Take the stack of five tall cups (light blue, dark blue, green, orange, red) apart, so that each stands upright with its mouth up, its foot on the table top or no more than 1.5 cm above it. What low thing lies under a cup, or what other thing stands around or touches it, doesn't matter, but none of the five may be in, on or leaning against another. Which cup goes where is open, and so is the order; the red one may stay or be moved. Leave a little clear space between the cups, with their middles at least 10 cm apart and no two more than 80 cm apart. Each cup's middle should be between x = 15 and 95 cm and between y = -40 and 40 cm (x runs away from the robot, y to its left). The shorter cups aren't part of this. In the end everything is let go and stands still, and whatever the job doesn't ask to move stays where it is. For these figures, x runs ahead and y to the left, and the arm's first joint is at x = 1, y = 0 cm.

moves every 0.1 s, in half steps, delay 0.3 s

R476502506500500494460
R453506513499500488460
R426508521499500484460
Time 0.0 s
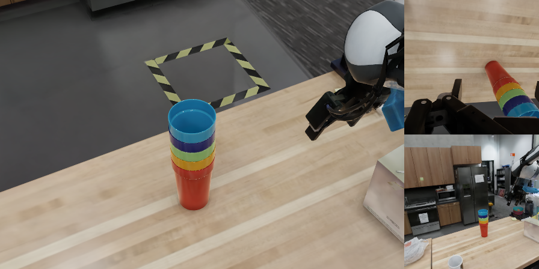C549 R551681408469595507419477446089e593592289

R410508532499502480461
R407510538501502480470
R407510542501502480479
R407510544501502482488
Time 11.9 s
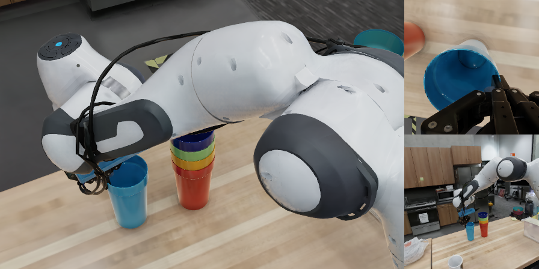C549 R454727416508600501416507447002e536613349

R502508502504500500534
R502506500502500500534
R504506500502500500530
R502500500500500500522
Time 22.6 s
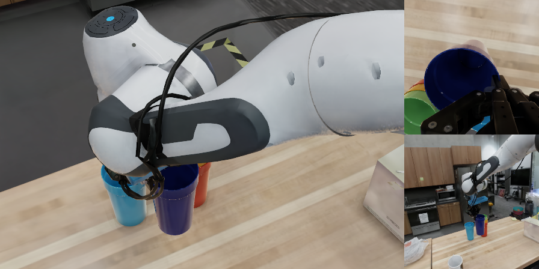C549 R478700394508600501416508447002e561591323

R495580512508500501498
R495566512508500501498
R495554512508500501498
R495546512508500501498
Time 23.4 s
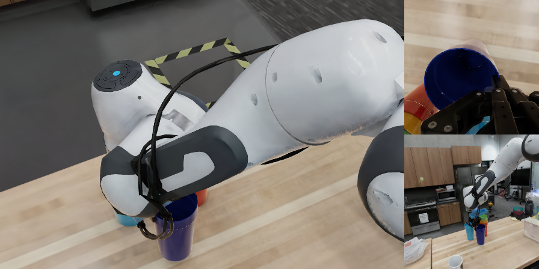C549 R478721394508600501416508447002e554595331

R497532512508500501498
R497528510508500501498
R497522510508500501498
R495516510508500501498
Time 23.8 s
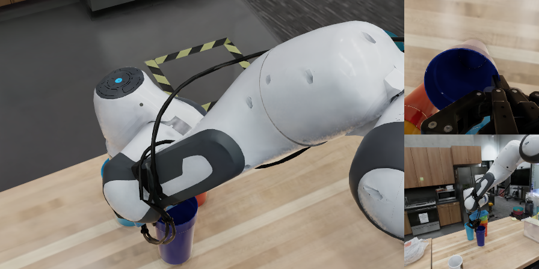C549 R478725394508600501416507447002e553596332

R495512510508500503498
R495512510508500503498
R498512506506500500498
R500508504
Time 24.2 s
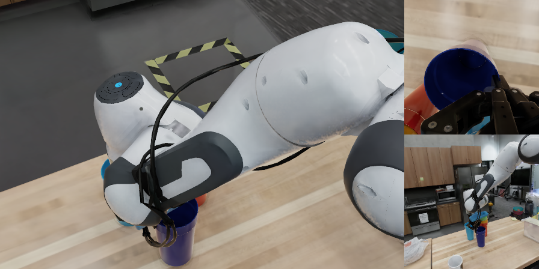C549 R478726394508600502416508447002e552596333

R500504502502500500534
R498502500500500500534
R500502500500500500530
R500500500500500500522
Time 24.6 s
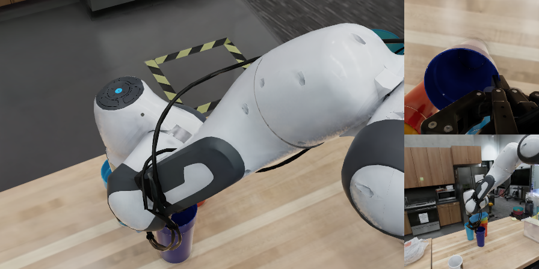C549 R477727395508600505416509447004e552596333

R500498500500500500513
hold
hold
hold
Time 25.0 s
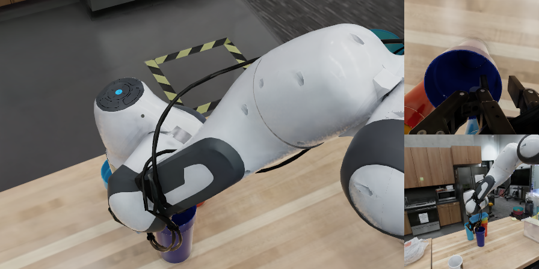C549 R477728395508600505416509447034e552597333

R500470500
R500440500
R505400516
R510366531
R519374551
R522398566494500500500
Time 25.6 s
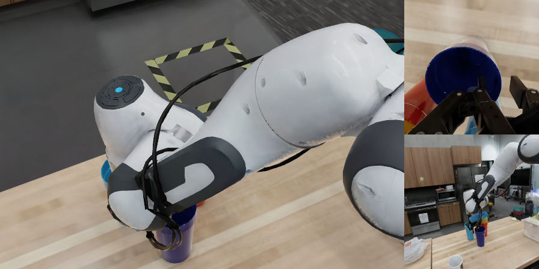C549 R477725396507600506416509447036e553596332

R525428574492498499500
R519462553490498499500
R516476557490498499500
R510486559488498499500
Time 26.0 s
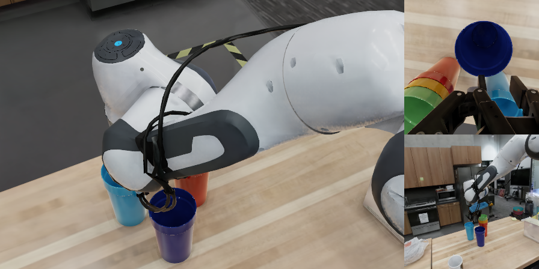C549 R479709405507599509415511448036e557594329

R508488563488498499500
R506490561488498499500
R501492544488498499500
R498494534490496501500
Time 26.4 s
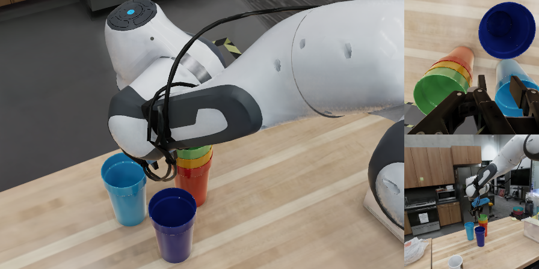C549 R483704414508599509415511449036e558594331

R496494526490496501500
R499492522490496501500
R501492520490498501500
R501492518488498501500
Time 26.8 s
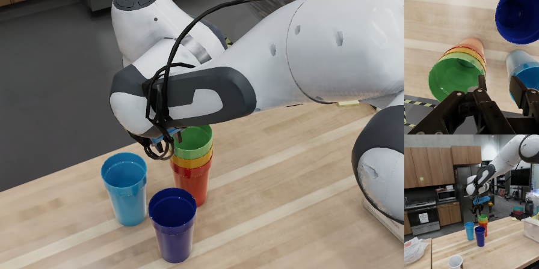C549 R484703422508599509415512449036e556596334

R499494516488498501500
R499494514488498501500
R497496514490498501500
R497496508490498501500
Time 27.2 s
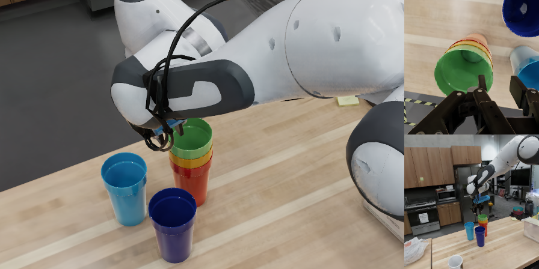C549 R485703426508599509415512449036e556596336

R496496502490496501500
R496498498490496501500
R496496496490496501500
R496496496490498501500
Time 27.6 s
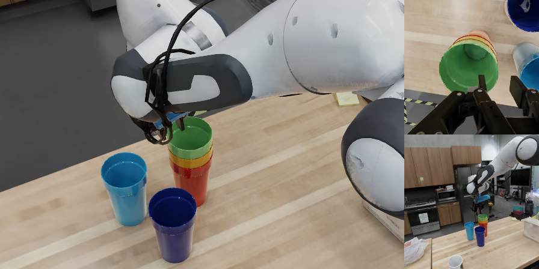C549 R485702428508599509415512449036e555597337

R496496496490498501500
R496498498490498501500
R496500500494498500500
R496502500
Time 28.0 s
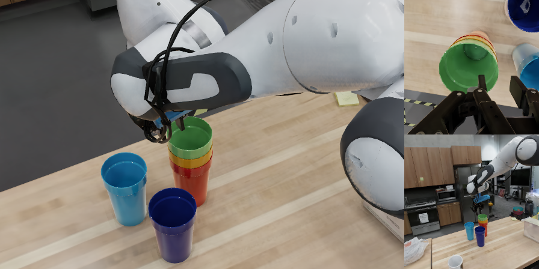C549 R485702428508599508415511448036e555597338

R496502498
R498500496
hold
hold
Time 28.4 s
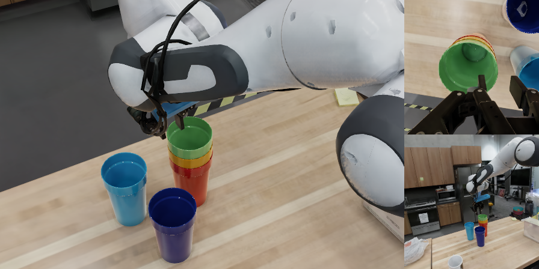C549 R485702428508600505416509447036e554598339

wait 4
R502522498
R502546500
R502566500
R500582504
R498572506
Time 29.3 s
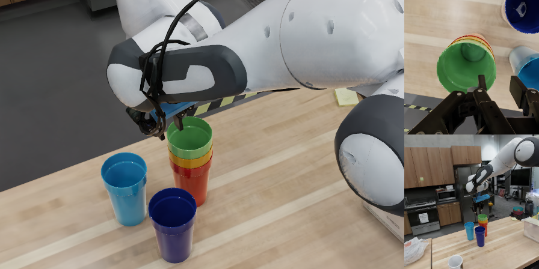C549 R485703428508600504416509447036e554598339

R499554508
R499534508506502502500
R499518508506502502500
R500512506506502502464
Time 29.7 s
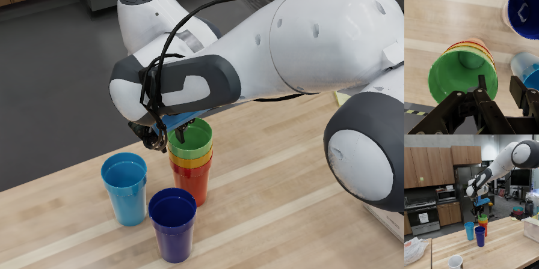C549 R485711427509600502416509446036e552600342

R500510506506502502464
R500510506506502502468
R500508506506502502477
R500508506506502502486
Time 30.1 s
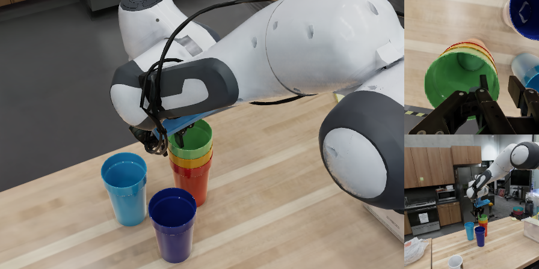C549 R485713428509600502416508446028e552601343

R502508504506502502495
R502494502
R504480502
R504454500
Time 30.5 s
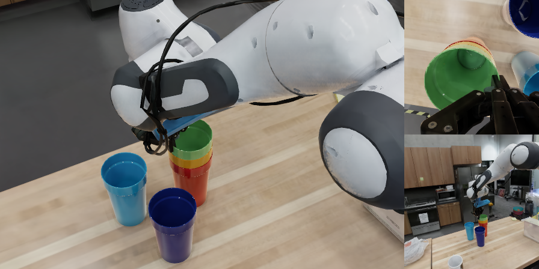C549 R485714428508600503416508447003e552600343

R504428500
R504392498
R506366496
R506350494
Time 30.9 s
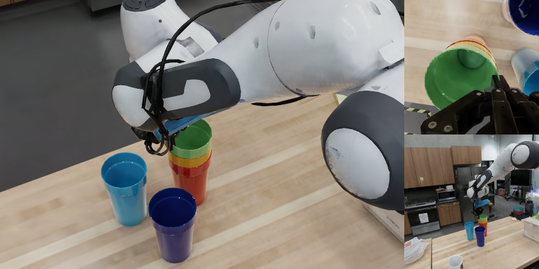C549 R484712429507600504415508448003e552600342

R505344490496498496498
R503364488494496496498
R499386488494496496498
R497428488492496497498
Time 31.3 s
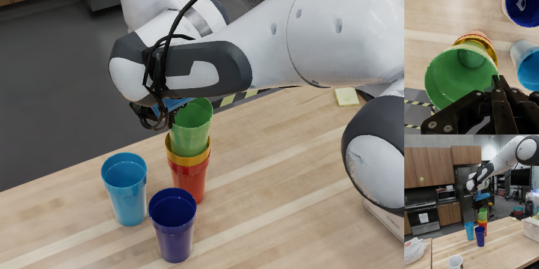C549 R485696430506600507414509449003e556597337

R497460490492496497498
R497480488492494497498
R497488488492494497498
R495488488492494497498
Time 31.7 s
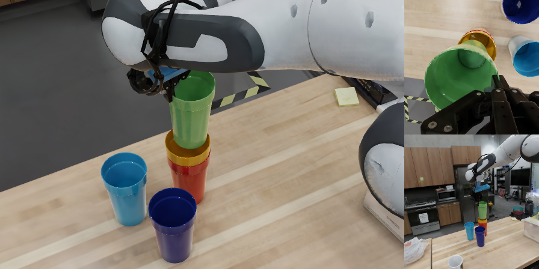C549 R486681430507599508414510450003e558595334

R495488488492496497498
R495488492494496500498
R494492496
R496496500
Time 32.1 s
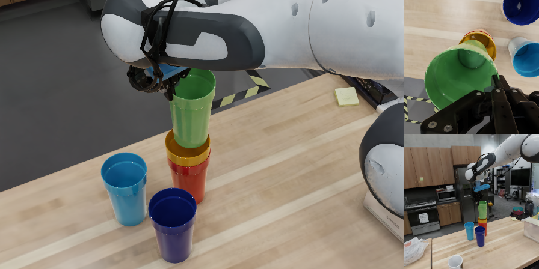C549 R486680429507599507415510448003e558595334

hold
R500504502
R500504502
hold
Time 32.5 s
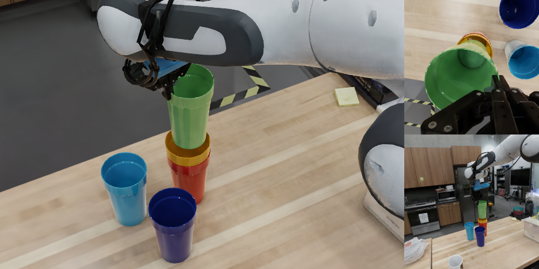C549 R485679428507600505416509447003e558595334

hold
hold
hold
R521498481
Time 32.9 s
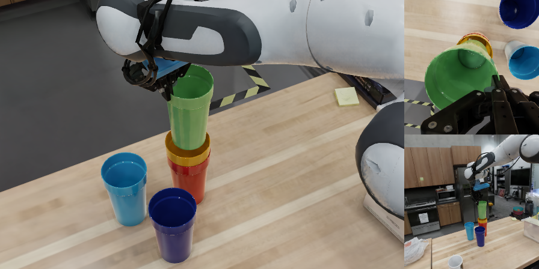C549 R485679428507600505416509447002e558595334

R541498463
R562500442
R579498423
R588498414
R571498428
R567518432
R564538436
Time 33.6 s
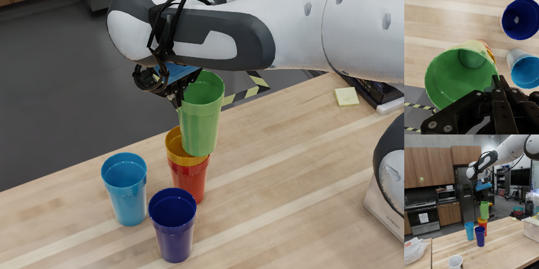C549 R491679423509600503416509447002e561593330

R568554434
R562574442
R553584449506500504498
R545594457506500504498
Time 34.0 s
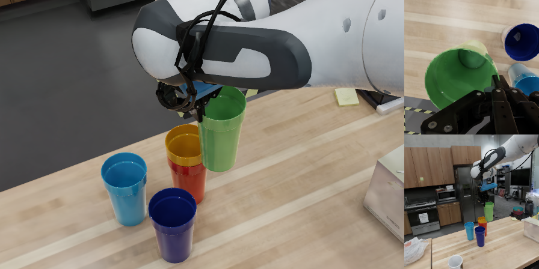C549 R500680415509600502416509447002e568590322

R534572470506500502498
R526574478506500502498
R521576485506500502498
R519588491506500502498
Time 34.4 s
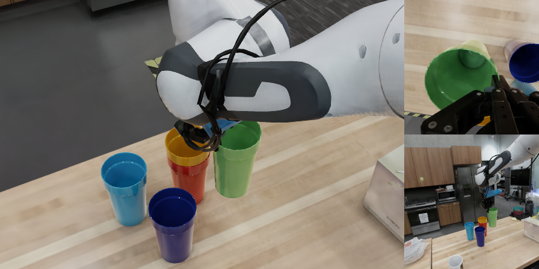C549 R506692408509600502416508447002e571589317

R516574495506500502498
R514582499506502500498
R510584503506502500498
R510586503506502500498
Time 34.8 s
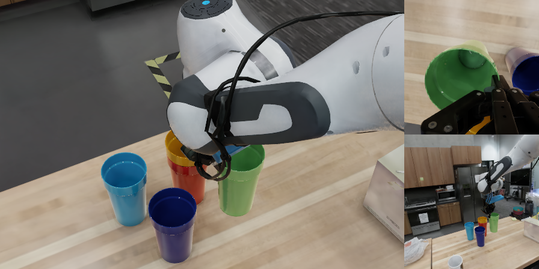C549 R508702406508600502416508447002e571589318

R510578503508502501498
R510568505508500499498
R510556505508500499498
R510546505508500499498
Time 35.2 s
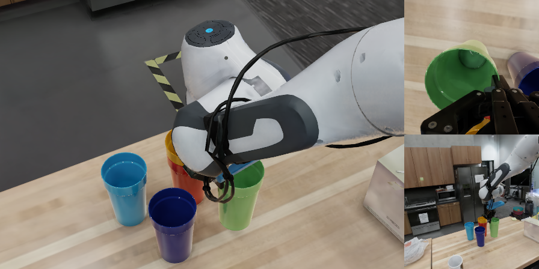C549 R508714405507600501416507447002e568590322

R510538505508502499498
R510532503508502499498
R510528503508500499498
R510526503508500501498
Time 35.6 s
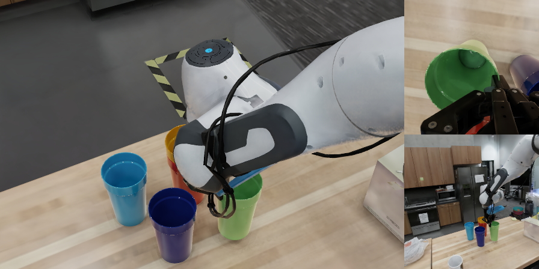C549 R508721405507600501416507447002e565591326

R510526503508500501498
R512524503508500501498
R512520501506500498498
R512514501506500498498
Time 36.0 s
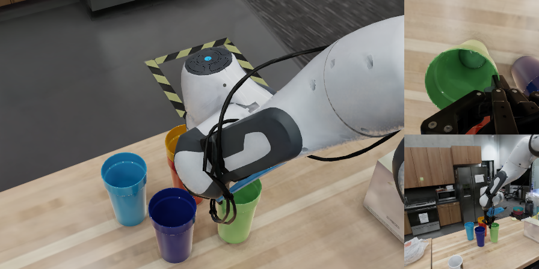C549 R508725405507600502416507447002e564592328

R510508503506500498498
R510506503508500501498
R510506503508500501498
R510506503508500499498
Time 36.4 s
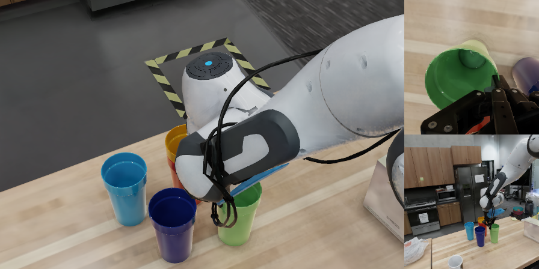C549 R508727405507600501416507447002e563592329

R510506499506500498534
R508504497504500500534
R504502494502500500530
R500498496500500500522
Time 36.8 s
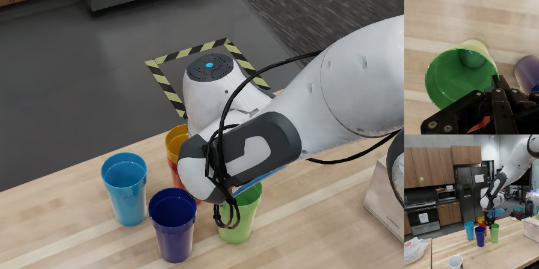C549 R508727406508600504416508447004e563592329

R498492498500500500513
R498492498
R498492500
R500494498
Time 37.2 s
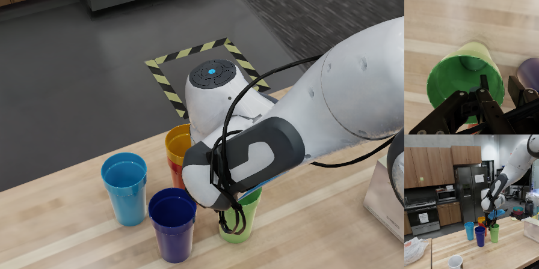C549 R509728406508600504416509447034e563592329

hold
hold
R502500496
hold
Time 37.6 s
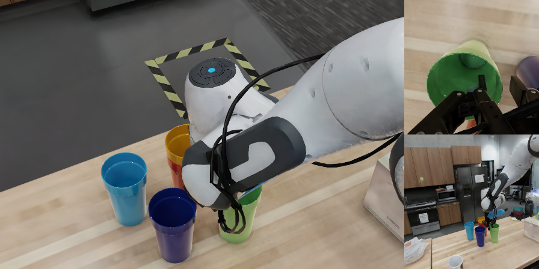C549 R509727406507600505416509447036e564592329

R502476498
R502452498
R481422517
R457400537
R436414554
R422438565
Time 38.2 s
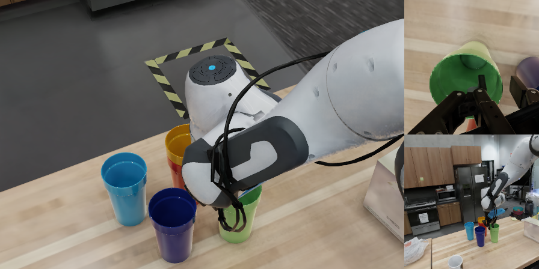C549 R509725406508600505416510447036e564592327

R418468565
R415490567494500502500
R416504565492500501500
R420510559492500501500
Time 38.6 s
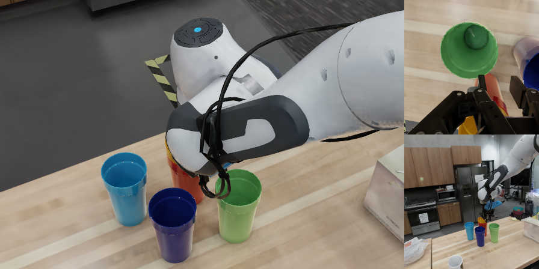C549 R504711412508599508416511447036e565591325

R428510551492500501500
R439510540492500499500
R448508533494502500500
R452508527494502502500
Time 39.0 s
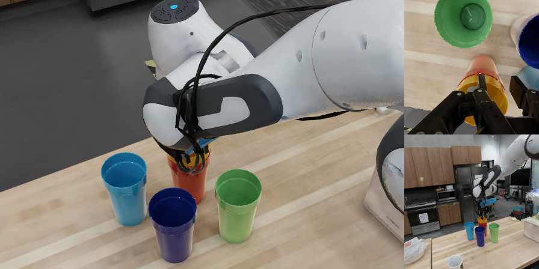C549 R495708420508599508416511447036e561594332

R456508523
R461508521494500502500
R463508520494500502500
R463510518494500500500
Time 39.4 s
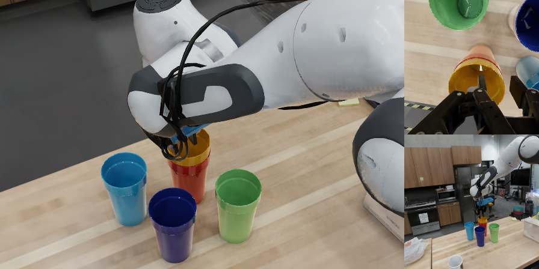C549 R491708425508599507416511447036e557596336

R463510518494500500500
R465510514494500502500
R471512510
R476512506
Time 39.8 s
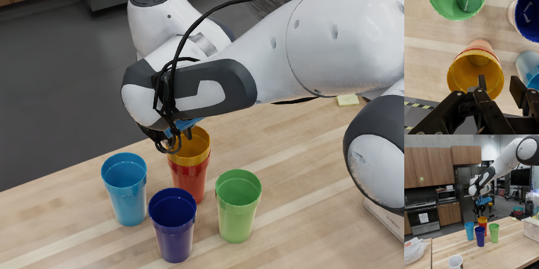C549 R488707427508599507416511447036e556597338

R478512503494500502500
R480512503494500502500
R480512503494500502500
R482512503
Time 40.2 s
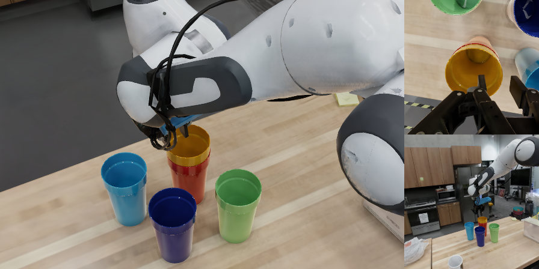C549 R487707428508599507416510447036e555598339

R488510505
R494506504
R500500504
R504498502
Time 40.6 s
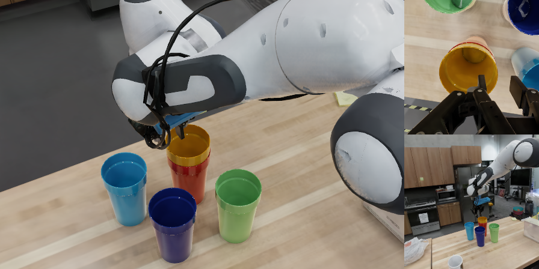C549 R485708428507600505415509448036e553599340

R506496500
R504496498
R504498496
R502498496
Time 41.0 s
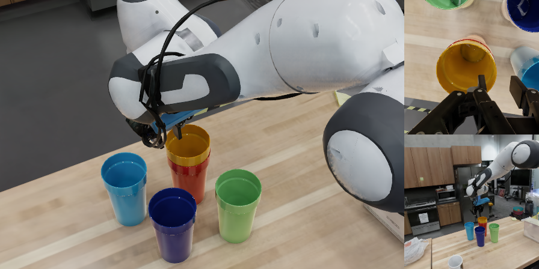C549 R484709429507600504416508447036e552600342

R502498496
R502498496
R502498496
R502498496
R502520496
R502544498
R502564498
R498578504
R493570508
R493556510
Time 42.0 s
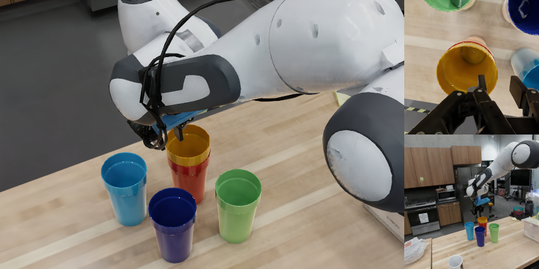C549 R485711428508600503416509447036e552600342

R491536511
R491522511
R491514509506502502464
R493512510506502502464
